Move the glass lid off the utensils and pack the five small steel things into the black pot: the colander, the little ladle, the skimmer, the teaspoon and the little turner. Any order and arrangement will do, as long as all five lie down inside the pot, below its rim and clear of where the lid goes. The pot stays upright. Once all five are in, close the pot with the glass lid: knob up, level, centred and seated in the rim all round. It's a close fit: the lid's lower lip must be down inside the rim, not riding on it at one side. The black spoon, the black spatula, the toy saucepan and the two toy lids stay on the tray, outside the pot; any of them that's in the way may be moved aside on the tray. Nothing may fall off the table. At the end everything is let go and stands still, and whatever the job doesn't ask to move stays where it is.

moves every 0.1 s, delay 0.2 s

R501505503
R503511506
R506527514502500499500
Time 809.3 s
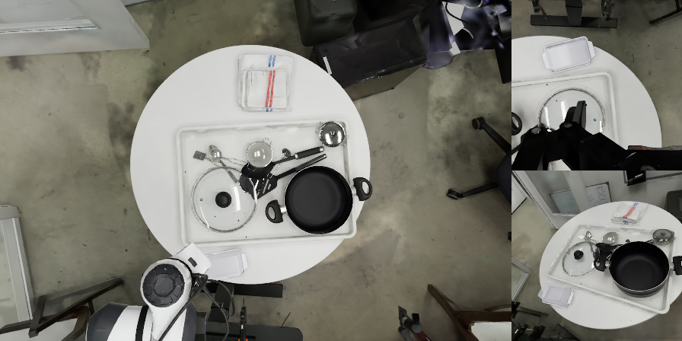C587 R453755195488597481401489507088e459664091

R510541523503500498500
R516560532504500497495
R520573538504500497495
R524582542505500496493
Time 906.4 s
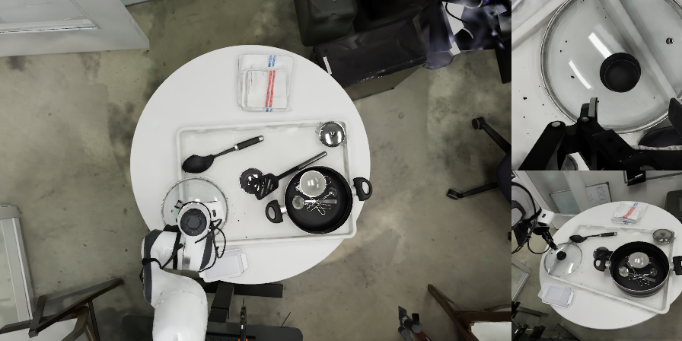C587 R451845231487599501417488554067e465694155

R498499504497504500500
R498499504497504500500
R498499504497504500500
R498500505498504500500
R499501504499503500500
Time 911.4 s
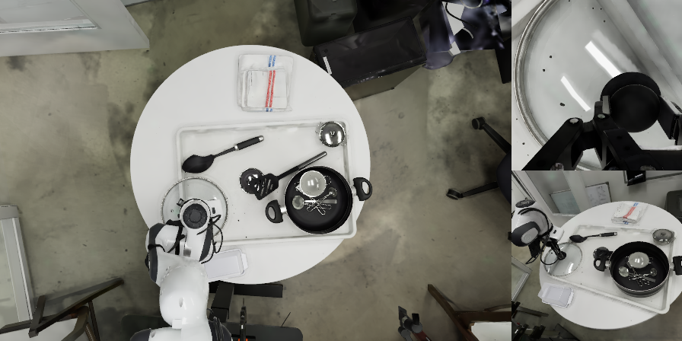C587 R448868231485599498419489557046e464710166

R544436506502500496490
R553420506501500495490
R563414504501499495490
R568414502500499495490
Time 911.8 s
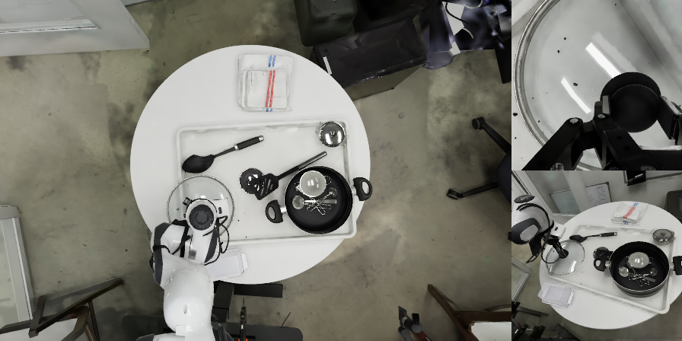C587 R456861233487599501419489558046e466706163

R577427501500499494490
R583440501500499494490
R588459503501499494490
R590473506501499494490
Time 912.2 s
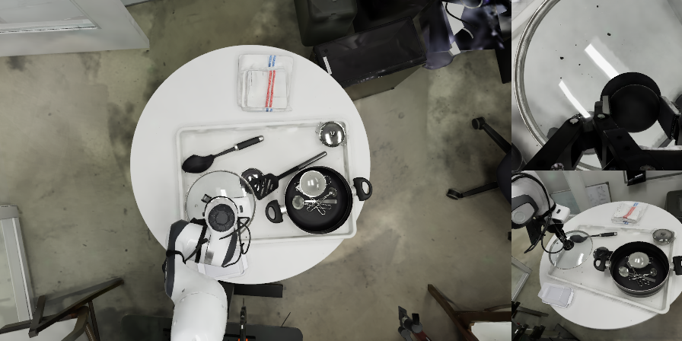C587 R476840236492600504419491558046e471693154

R592483509500499495490
R593488514500499495490
R594491519501499495490
R595494522501499494490
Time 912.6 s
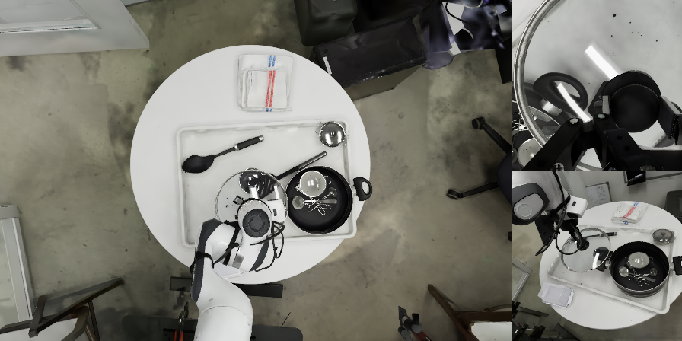C587 R503834236497600506419494558046e478691150

R594496523501499495490
R594496524500499495490
R587496524500499496490
R581496523500499496490
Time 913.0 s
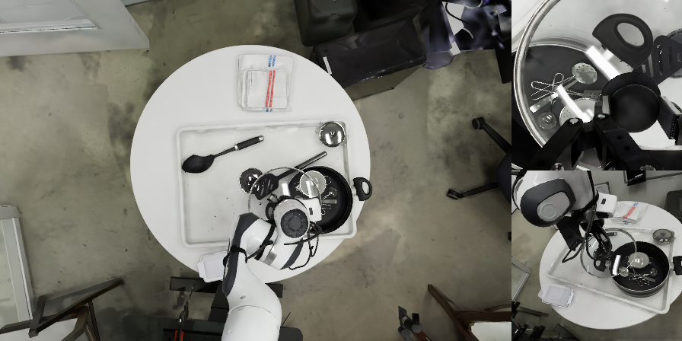C587 R530833238502600509419496558046e487696151

R567496522500499496490
R556497520499499497490
R540496517499498498490
R530495515
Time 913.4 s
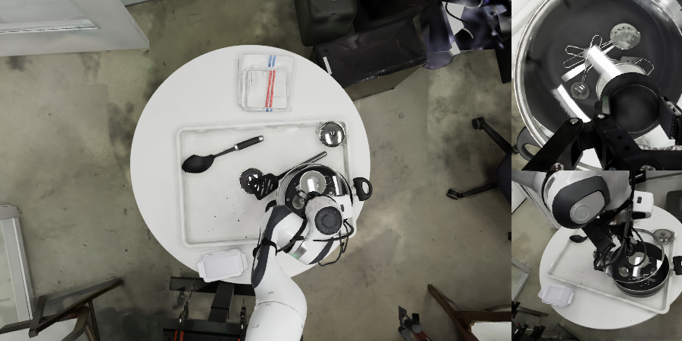C587 R552834241505599510419498558046e495703153

R520494512
R513492510
R509491509
R507490508
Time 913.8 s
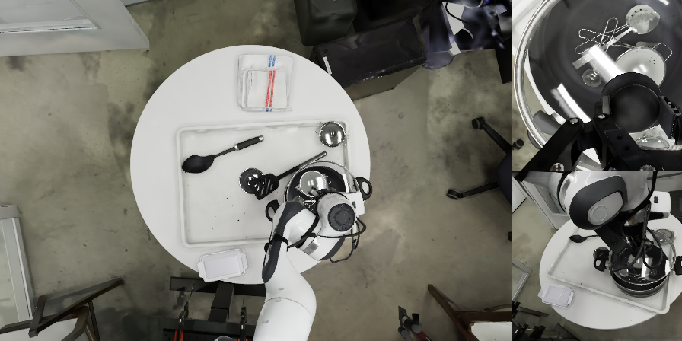C587 R559835243505599510418498558046e499708154

R506490507
R506490506
R506492506
R504495504
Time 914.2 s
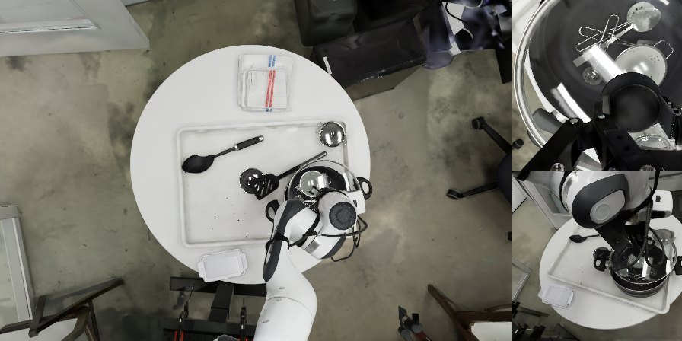C587 R560834244505599510418499557046e499709154

R503498502
hold
R500502499
R500502498
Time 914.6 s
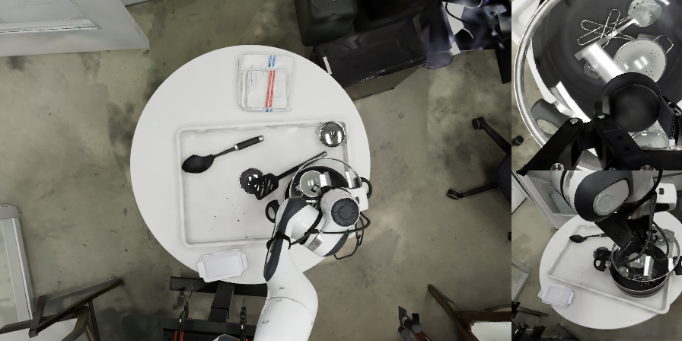C587 R561832246506599509417499556046e499709154

hold
hold
hold
hold
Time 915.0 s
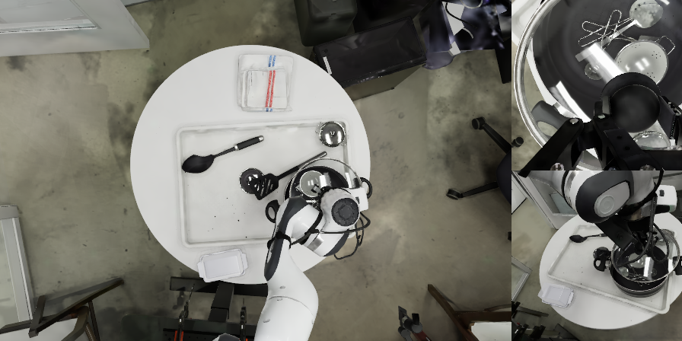C587 R561833245506599509417500556046e499710154

hold
hold
hold
R501501503
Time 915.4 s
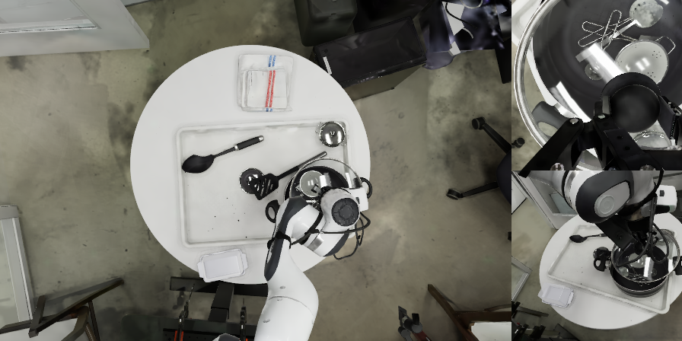C587 R561833245506599509418500557046e499710154

R503503505
R501508503499500500490
R499513500498500501490
R497519497497500501490
R496522495497500502490
R496521495497500502490
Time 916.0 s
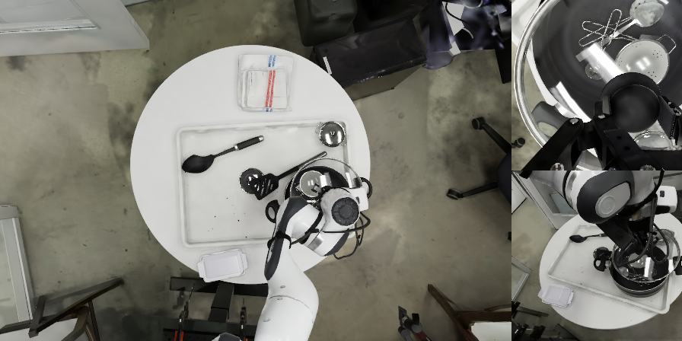C587 R561834245506599509418500557046e500711155

R496519496497500502490
R497516497
R497513498
R497511498
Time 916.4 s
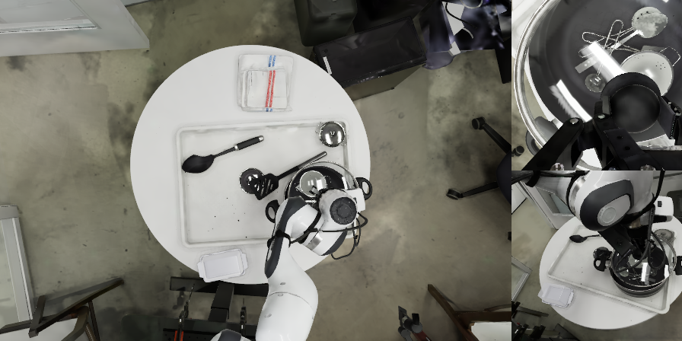C587 R560840243504600506418500557046e500713156

R498510499
R498509499499500501490
R498509499
R498509499
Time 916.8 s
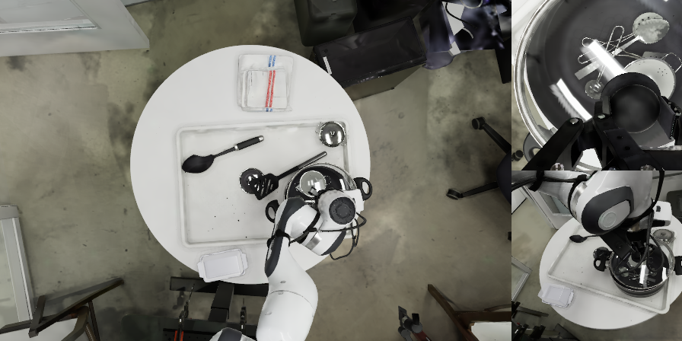C587 R559842242504600505418500557046e500714156

R498509499
R498509499499500501490
R498509500
R498509500
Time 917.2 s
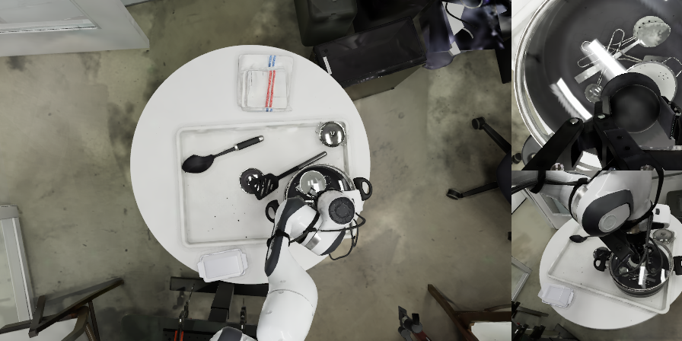C587 R559844241503600504418500557046e501715156

R498508500
R499508501
R499507502499500501490
R500506502
